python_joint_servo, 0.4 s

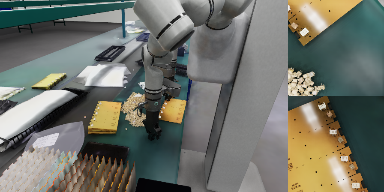R joints 72 112 -156 -100 -121 -80 225, 155 -23 14, 0 0 -100, 90 -43 0, 10. L joints -30 -62 156 119 128 59 -123, 173 280 9, 1 0 -100, -77 64 -1, 4. Camera 66 803 479, 22 -85 -48, -97 -25 0
right.servo_j([1.249, 1.953, -2.725, -1.747, -2.113, -1.404, 3.919])
right.gripper.move(0.010)
left.servo_j([-0.516, -1.089, 2.728, 2.077, 2.229, 1.038, -2.148])
left.gripper.move(0.004)

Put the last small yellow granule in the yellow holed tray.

right.servo_j([1.251, 1.950, -2.719, -1.756, -2.109, -1.411, 3.922])
right.gripper.move(0.023)
left.servo_j([-0.516, -1.089, 2.730, 2.080, 2.231, 1.038, -2.150])
left.gripper.move(0.000)
